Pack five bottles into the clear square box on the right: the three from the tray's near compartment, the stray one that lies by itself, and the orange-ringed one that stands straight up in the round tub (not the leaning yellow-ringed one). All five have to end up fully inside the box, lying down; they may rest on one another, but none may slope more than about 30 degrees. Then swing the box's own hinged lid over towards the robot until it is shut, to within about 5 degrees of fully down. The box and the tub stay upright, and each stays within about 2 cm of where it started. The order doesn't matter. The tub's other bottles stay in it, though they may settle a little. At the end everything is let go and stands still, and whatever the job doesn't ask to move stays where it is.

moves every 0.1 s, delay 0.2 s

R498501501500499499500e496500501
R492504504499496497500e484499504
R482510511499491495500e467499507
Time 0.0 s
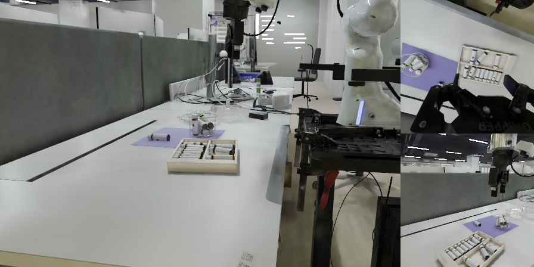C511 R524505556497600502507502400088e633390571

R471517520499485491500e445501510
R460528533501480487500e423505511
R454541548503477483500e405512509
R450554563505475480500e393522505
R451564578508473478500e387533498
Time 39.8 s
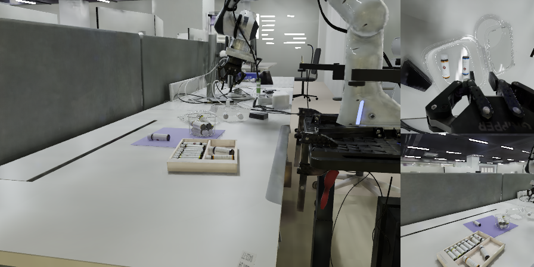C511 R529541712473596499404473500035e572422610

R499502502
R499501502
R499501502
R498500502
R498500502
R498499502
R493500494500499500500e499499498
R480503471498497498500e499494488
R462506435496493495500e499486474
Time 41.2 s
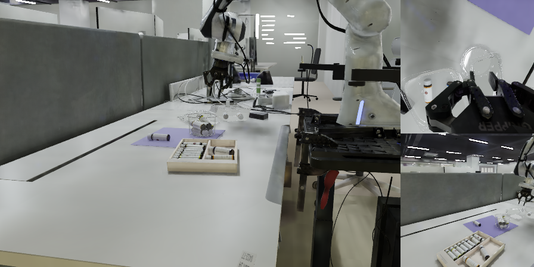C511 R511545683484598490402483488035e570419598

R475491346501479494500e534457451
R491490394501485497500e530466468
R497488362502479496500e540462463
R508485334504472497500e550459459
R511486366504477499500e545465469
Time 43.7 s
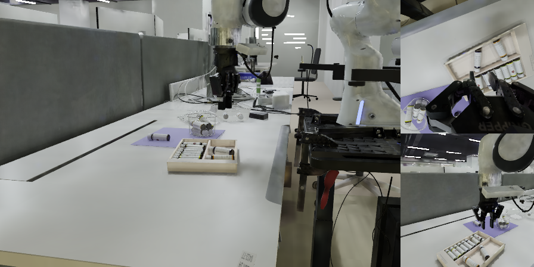C511 R518538546500600500445500417035e603394566

R498502499
R498502499
R498502500
R498502500
R498502500
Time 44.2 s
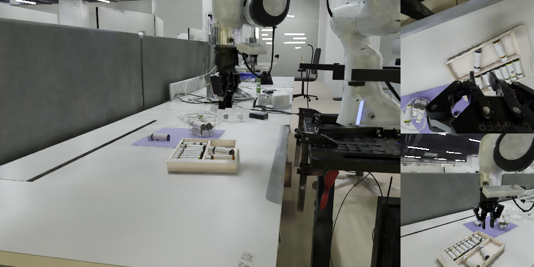C511 R518538546500600500446500416035e602395566

R498502500
R498502499
R498516497
R497530495
R497543494
R497551493500500499500
R496554494
R495552494
R494538495
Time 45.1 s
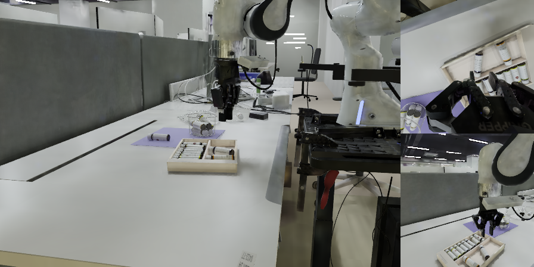C511 R518550545500600501447501415035e595399561

R493533496
R493527497
R494524497
R495519498
R496517498
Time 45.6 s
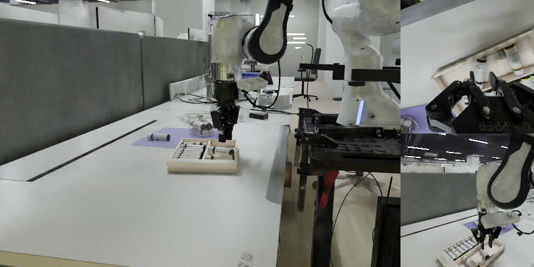C511 R518563544501600501447502415035e585405556

R496514498
R496513497
R496512497
R496508498
R497508498
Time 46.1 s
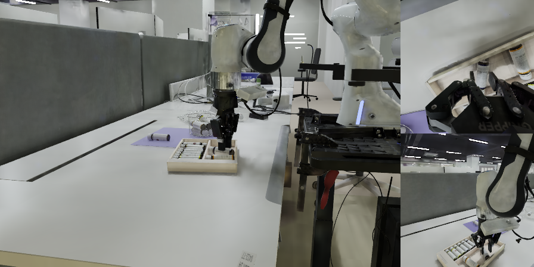C511 R518568544501600501448502415035e581409555

R497508498
R497508498
R497507498
R497505498
R497502498
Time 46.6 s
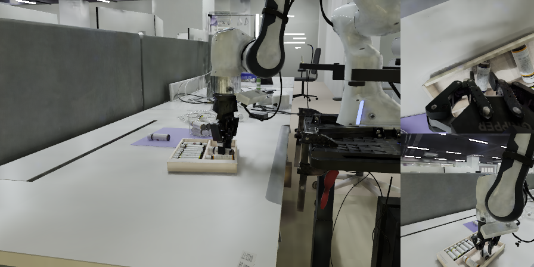C511 R518571544501600501448501415035e578411554

R497501498
R497500498
R498500499
hold
hold
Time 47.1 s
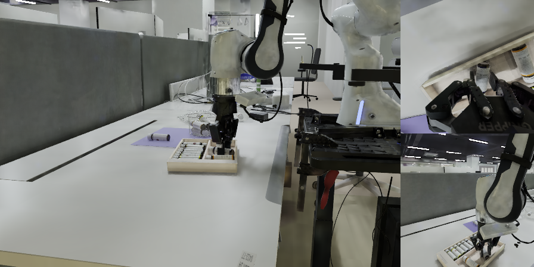C511 R517571544500600501447501415035e578411554

hold
hold
hold
R500500500500499500464
R500500500500499500464
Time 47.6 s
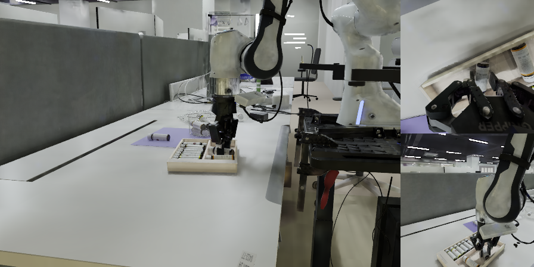C511 R517572544501600500446501416035e578412554

R500499500500500500468
R500499500500500500476
R500494500500500500477
R500489500500500500477
R500480500
R501471500
R502456504
R503443508
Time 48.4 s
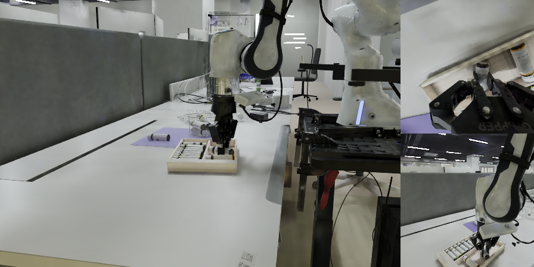C511 R516571543500600500447500415023e579410555

R507435521501504500490
R511433532501507500490
R518445543501509499490
R522458548501510498490
R523472542501509498490
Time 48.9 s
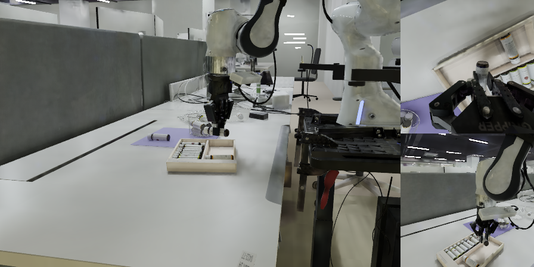C511 R513553550498600500444499417023e588402560

R523482543501509498490
R521489544501509498490
R519492541501508498490
R518493544501508498490
R516492546501507499490
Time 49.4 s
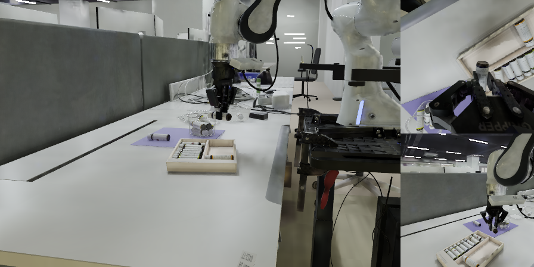C511 R517548566499600500435499424023e595397567

R515492542500506499490
R515492544500506499490
R515492545500506499490
R515492540500505499490
R515492541500506499490
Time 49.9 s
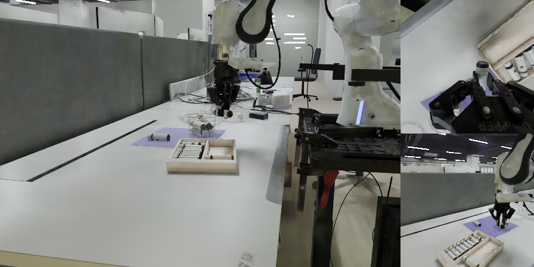C511 R519548582500600501428500431023e596397571

R515492542499506500490
R514492538499506500490
R515493540499506500490
R514493541499507500490
R513494536498507500490
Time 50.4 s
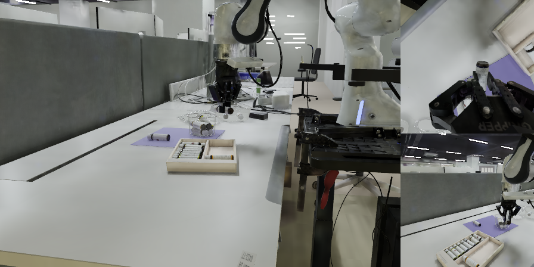C511 R521548599500600502422501437023e596396575

R512494538498507500490
R511495540498507499490
R509495537499507499490
R508496540499507499490
R508497542499507499490
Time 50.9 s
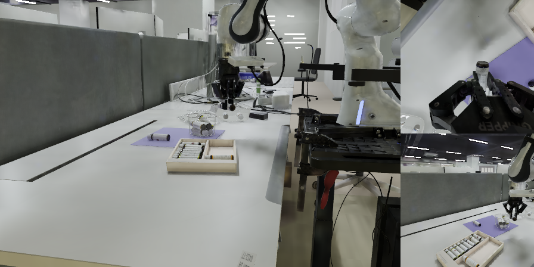C511 R525547614499600501417500444023e596396579

R507498539499507498490
R507499542499507498490
R506499543498507498490
R505500539498507498490
R506500542499507498490
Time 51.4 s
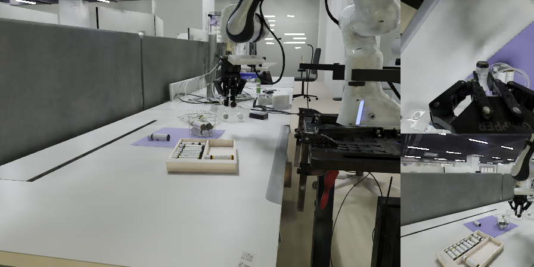C511 R527546629499600501412500452023e594397583

R506500544499507498490
R506500540499507498490
R506499543498507498490
R506499545498507498490
R505499541498507498490
